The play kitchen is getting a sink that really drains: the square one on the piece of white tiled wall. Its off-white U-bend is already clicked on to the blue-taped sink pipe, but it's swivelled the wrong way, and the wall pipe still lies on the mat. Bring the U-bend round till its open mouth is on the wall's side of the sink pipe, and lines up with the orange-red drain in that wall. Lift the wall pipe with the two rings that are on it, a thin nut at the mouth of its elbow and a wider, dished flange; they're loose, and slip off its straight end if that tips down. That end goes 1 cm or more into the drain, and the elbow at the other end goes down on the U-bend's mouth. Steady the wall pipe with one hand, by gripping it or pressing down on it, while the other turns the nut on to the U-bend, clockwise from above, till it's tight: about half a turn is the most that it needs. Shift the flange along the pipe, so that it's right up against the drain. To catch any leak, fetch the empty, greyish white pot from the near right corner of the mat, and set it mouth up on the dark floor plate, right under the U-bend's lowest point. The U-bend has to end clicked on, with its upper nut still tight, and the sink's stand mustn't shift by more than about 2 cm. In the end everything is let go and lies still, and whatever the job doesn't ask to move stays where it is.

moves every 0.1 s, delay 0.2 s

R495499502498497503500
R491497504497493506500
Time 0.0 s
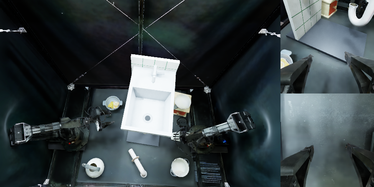C564 R569802307494596528600506500060 L457768335588539528534490406060

R482494507495488511500
R477493509494484515500
R473492512496482519500
R471491512498482522500
R470491510501484523500
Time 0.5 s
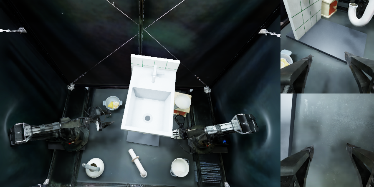C564 R562800310474595519596522519060 L457768335588539528534490406060

R470491510503486524500
R471489509507487524500
R472487510511490523500
R473485510514491522500
R482490506510493514500
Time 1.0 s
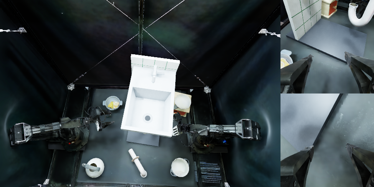C564 R550795315440579516576549542060 L457768335588539528534490406060

R490493502507499506500
R489492501508498507500
R489492502510500507500
R484485503517502510500
R481479505523503511500
